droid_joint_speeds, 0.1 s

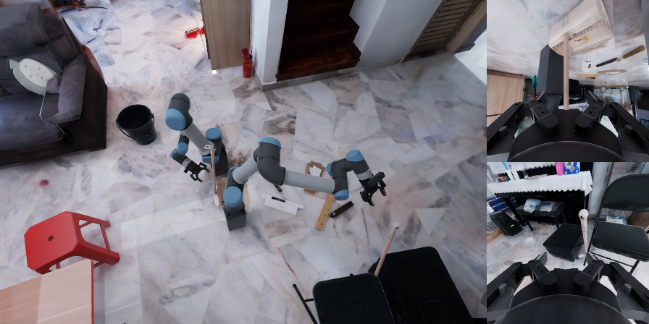R joints -204 -64 76 -149 -124 35, 718 -579 707, 33 -76 -56, -94 -33 -11, 85. L joints -22 -69 150 -106 -66 8, -134 51 295, 61 -69 -39, 73 68 -5, 85. Camera -109 -811 1923, 15 48 -87, 95 -30 0

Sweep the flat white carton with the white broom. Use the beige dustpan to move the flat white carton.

[-0.17, 0.54, -0.10, -0.39, -0.34, -0.14, 0.00, 0.00, 0.01, 0.00, -0.01, 0.00, 0.00, 0.00]
